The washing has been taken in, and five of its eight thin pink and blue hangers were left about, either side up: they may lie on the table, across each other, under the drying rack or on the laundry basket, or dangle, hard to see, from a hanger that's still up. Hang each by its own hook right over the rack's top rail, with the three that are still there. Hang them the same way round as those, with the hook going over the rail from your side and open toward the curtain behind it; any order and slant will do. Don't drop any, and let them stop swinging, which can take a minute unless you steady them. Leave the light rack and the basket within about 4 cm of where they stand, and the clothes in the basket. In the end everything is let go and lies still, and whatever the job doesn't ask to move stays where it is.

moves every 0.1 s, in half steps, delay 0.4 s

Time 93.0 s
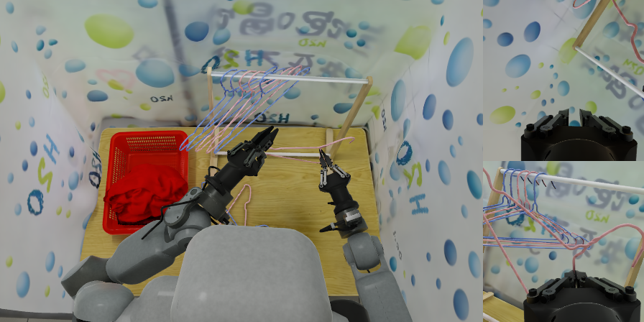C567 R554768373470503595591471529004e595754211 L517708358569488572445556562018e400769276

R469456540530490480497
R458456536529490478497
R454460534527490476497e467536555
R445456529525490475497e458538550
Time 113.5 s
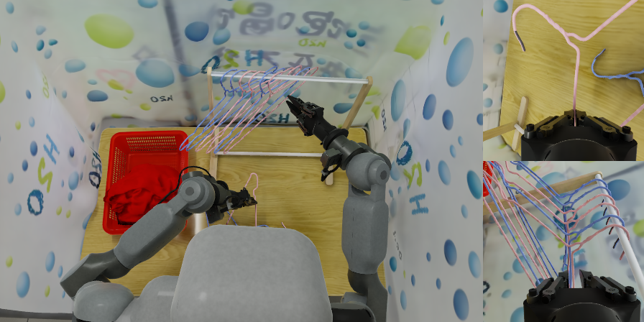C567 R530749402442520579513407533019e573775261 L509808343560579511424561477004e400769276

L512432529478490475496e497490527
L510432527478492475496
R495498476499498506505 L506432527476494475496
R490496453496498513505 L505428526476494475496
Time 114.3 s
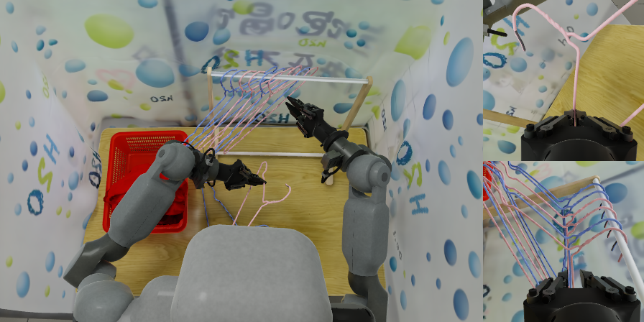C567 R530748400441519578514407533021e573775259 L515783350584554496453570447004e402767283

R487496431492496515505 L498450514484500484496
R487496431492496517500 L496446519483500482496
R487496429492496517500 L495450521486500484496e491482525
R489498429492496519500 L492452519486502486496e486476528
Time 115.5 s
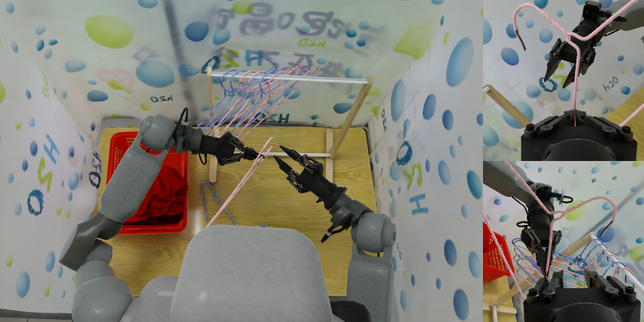C567 R521743357429504570544425550034e570772219 L514755359597520484475560424004e400761295

R487504478497498506500
R490500483 Le481484507
R492502487499500504500e512486482 Le481484507
R492500487499500504500e514484482
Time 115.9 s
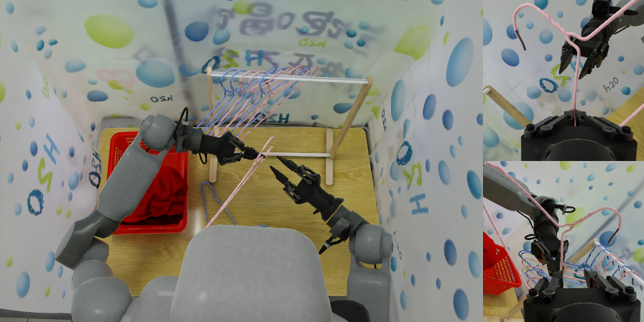C567 R518744351427501569549430553034e569769211 L514755359597520484475560424004e398759296

R490506485496498503500
R490502487497498504500
R493500491
R497502496
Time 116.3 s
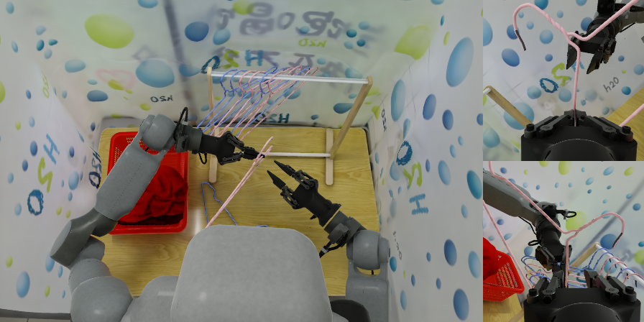C567 R516744347427499568551433554034e569768207 L514755359597520484475560424004e396757296

Re508496497
Re508496497
hold
hold
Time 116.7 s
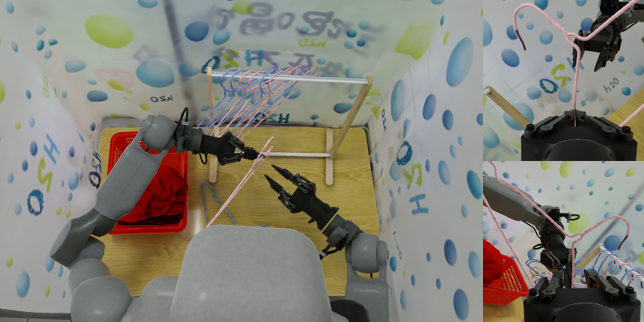C567 R515744345426499567551434555034e570766205 L514755358597520484475560424004e396757296

hold
R488500514
R479500523
R477496525
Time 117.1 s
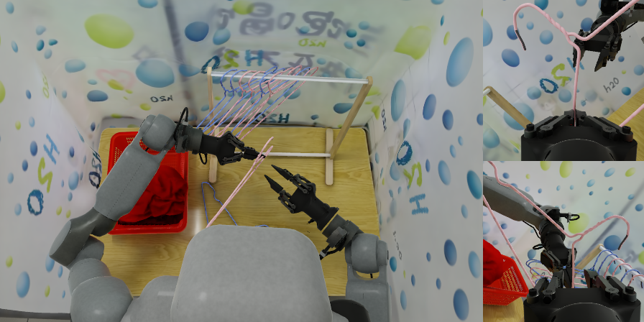C567 R515744345426499567551434555034e571766205 L514755359597520484475560424004e395757297

R481496523502502502500
R490496513
R491496509e513500510
R491498511e518500512
R487500510
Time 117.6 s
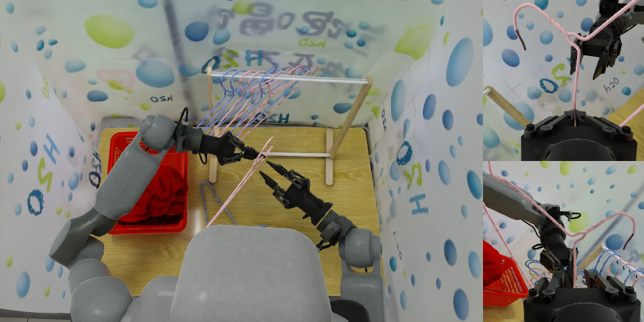C567 R511745349426499568551435555034e570768209 L514755359597520484475560424004e395757297

R489498511
R489498511
R491498511
R495498509500500502465
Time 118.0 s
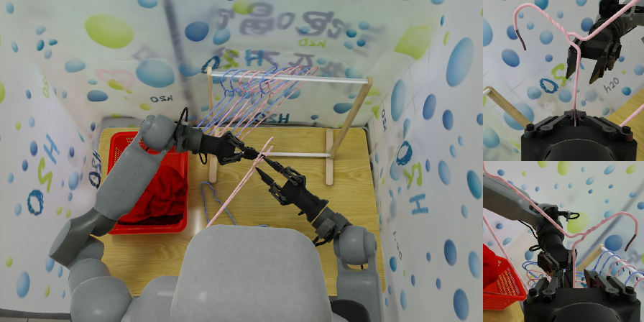C567 R509744351427498568553435555034e571769211 L514755359597520484475560424004e395757297

R501496504500500500465
R500498502500500500478e510498503
hold
hold
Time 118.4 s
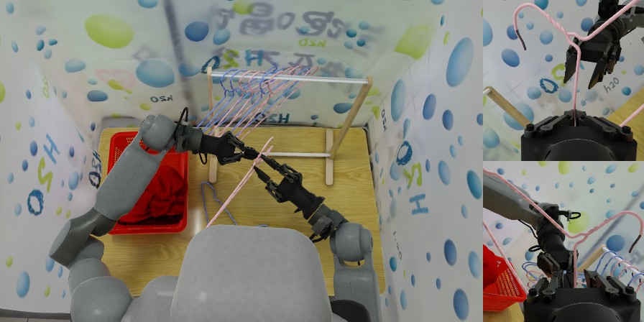C567 R507744353427499568552435555028e571770213 L514755359597520484475560424004e395757297

hold
hold
hold
hold
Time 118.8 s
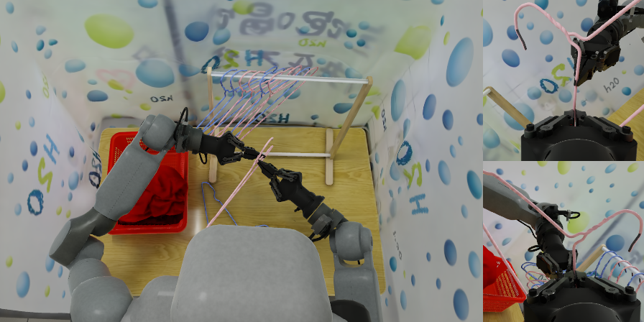C567 R507744353427499568552435555004e572770214 L514755359597520484475560424004e395757297

hold
hold
L500502500500500500516
L500502500500500500516
L500502500500500500513
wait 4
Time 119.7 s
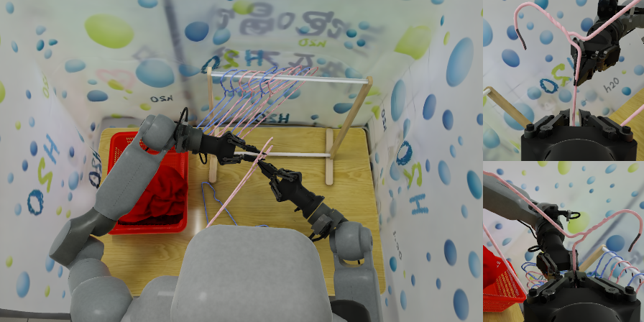C567 R507744353427499568552435555004e572770214 L514755359597520484475560424017e395757297

L478494505
L455490508
L444486522502496500500
L451482529504494497500
L491476540505488495500
L527472551508484497500e508496515
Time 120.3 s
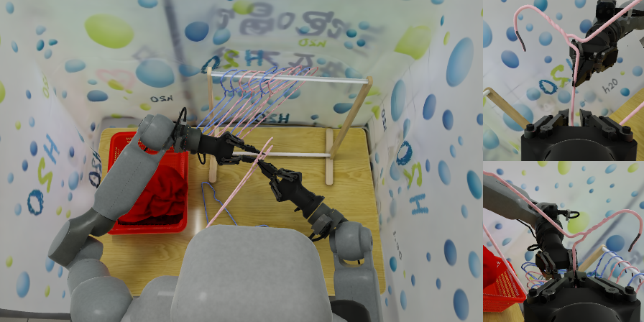C567 R507744353427499568552435555004e572770214 L511754358597520483474560424019e394756296

L540470545510484497500e517498520
L541464539504484497500
L547458532496484497500
L549452532496484497500
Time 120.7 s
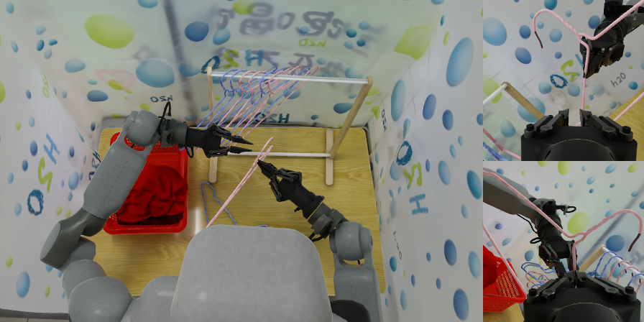C567 R507744353427499568552435555004e572770214 L505752364598519489479562425019e391755295

R507500521503504496496 L528444531491484493500
R514500543509506489496 L510434531484484488500
R511500541509506491496 L499444526487488490500
R515500549511506489496 L478456519490492489500
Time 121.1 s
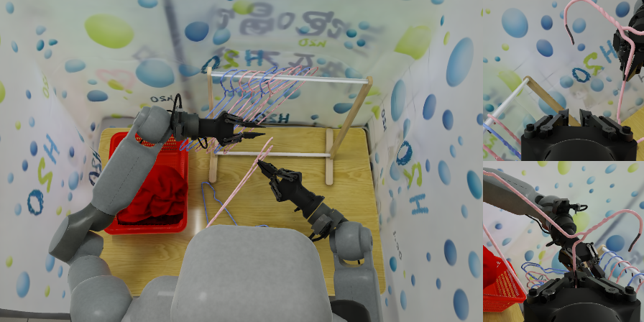C567 R507744353427499568552435555004e572770214 L515744375599517504492563423019e396755299

R518502560512508484496e515510552 L456458520492494485500
R521498570514510482496e516512560 L445462523492492483500
R512500543508506487496 L464480517495494491500
R512498545507506489496 L459492511499496490500
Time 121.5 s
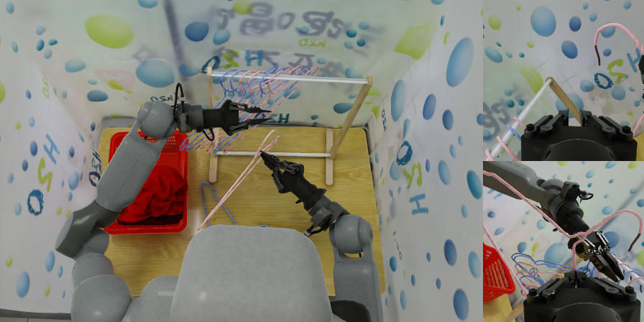C567 R509744360429500571550429549004e572772220 L517733380599511512504555417019e398755301

R518500560510508485496 L443492508502498484500
R522498572514508482496 L429500513502494484500
R512498547509504489496 L453500510501496490500
R514498547509506489496 L460508501505496491500e496516470
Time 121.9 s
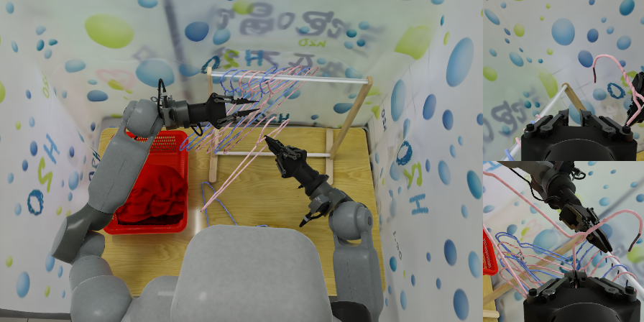C567 R513745371434502575544420541004e574774229 L509727383599502515512551415019e396756299

R518500560512508482496e486510548 L455514494511494489500e494522456
R519498564510508483496e481510553 L453524492509492489500
R513494549507506489496 L463516495505494493500
R507496537507504491496 L482504498
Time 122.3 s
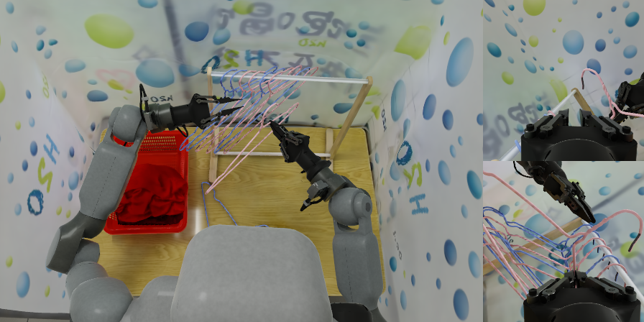C567 R517745383438503579538413532004e575775239 L498726384598491517519552416019e393758293

R504498534507504493496 L494496501
R502500532505504493496e481506525 L498496500
R499500526503504494496e479506523
R501498520
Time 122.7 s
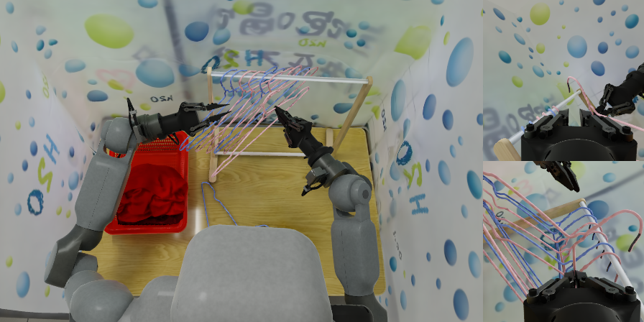C567 R521744394443504582529408525004e573776247 L490730383597485520525555420019e392761286

R500500516502502498496
R500502516503502496496
R500500514
R500500514501500496496
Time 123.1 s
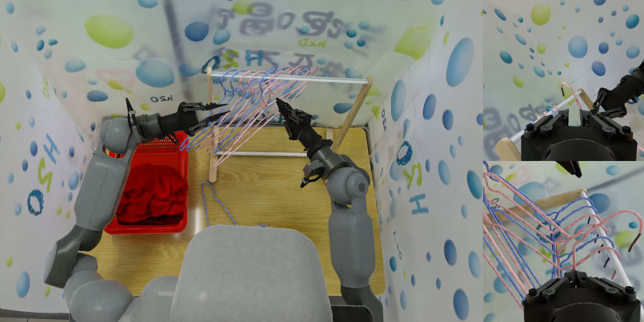C567 R522744400446504584525405520004e571777252 L490730383597484520525555420019e392761285

R500500512e483504512
R499500506e485504506
hold
hold
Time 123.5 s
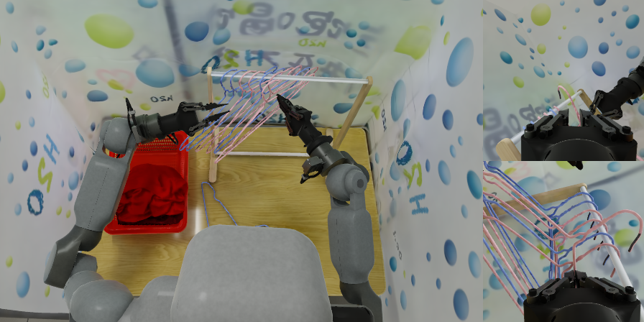C567 R522744403447504585523405519004e570777254 L490730383597484520525555420019e392761285

hold
R521504521
R541506539498502500496
R550504544
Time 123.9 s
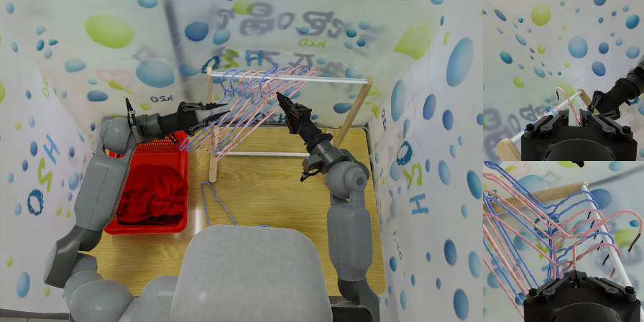C567 R522744404447504585522404518004e569777256 L490730383597484520525555420019e392761285

R534500530
R525512519
R516524512
R513526510
R511522509
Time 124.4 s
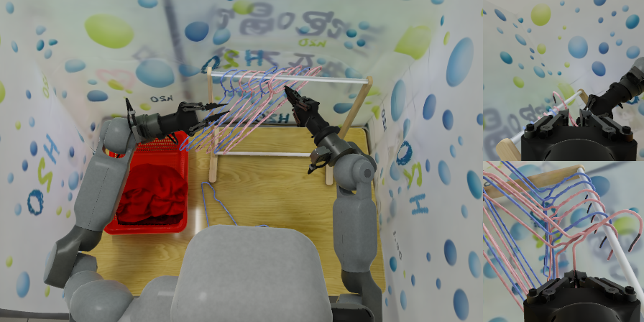C567 R528745409447504585523404519004e571776260 L490730383597484520525555420019e392761285

R509516507e490504501
R507514505e488504502
R503512504
R503514504
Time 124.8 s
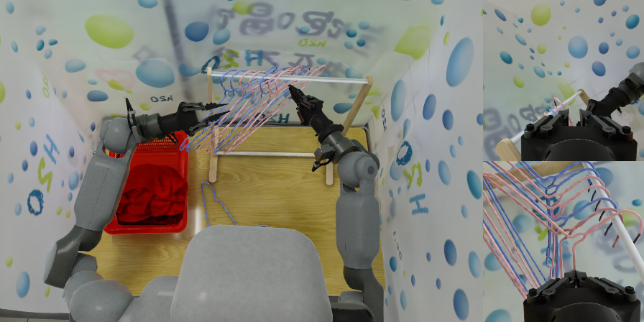C567 R532748413447504585523404519004e571775262 L490730383597484520525555420019e392761285

R502516502
R502512502
R500508500
R500504500
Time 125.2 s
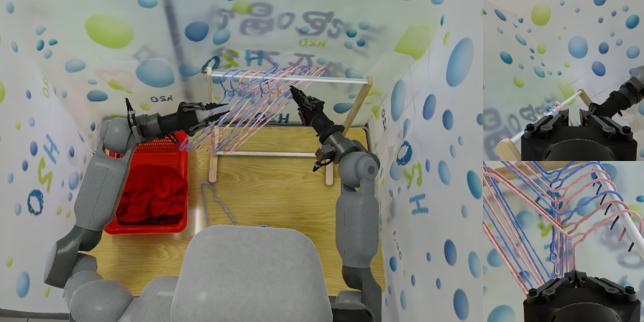C567 R533751414447504585522404519004e570776262 L490730383597484520525555420019e392761285

R500504500
R500504500
R500504500
R500504500
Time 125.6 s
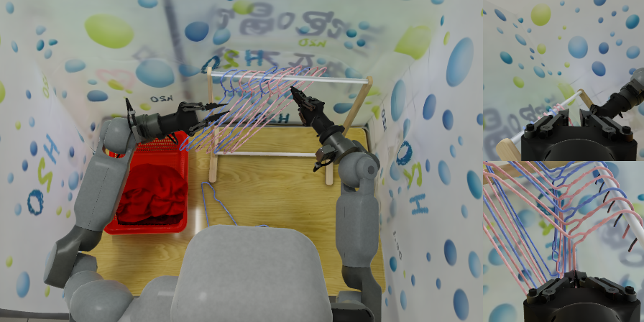C567 R533752414447504585522404518004e570776262 L490730383597484520525555420019e392761285

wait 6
R500502498500500502516
R500502500500500502517
R500500500500500500513
R498490500
R498490500
R500494500
hold
hold
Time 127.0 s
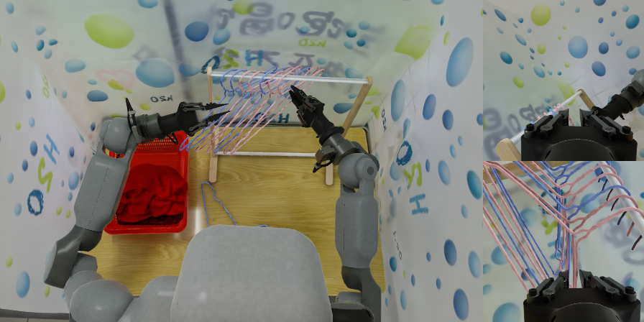C567 R534754414448505585523405519019e570776261 L490730383597484520525555420019e392761285

hold
hold
hold
hold
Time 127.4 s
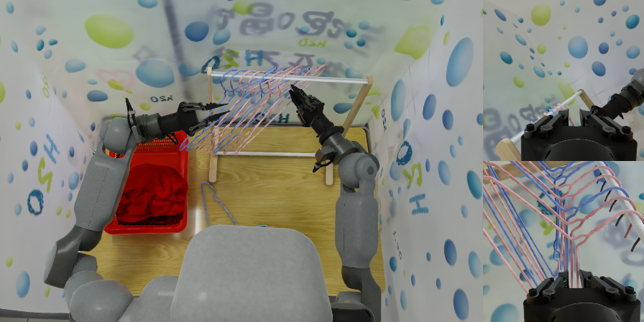C567 R533753414448504585523404519019e570776261 L490730383597484520525555420019e392761285

hold
hold
hold
hold
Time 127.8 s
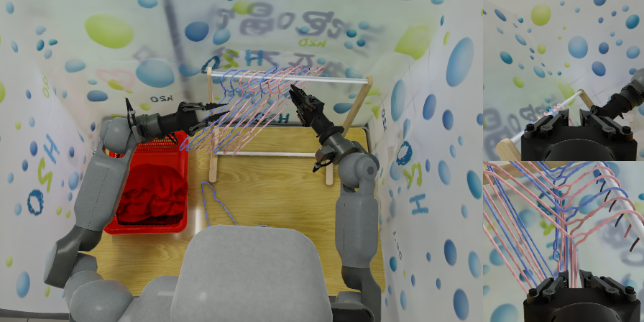C567 R533753414447504585523404519019e570776261 L490730383597484520525555420019e392761285

hold
hold
hold
hold
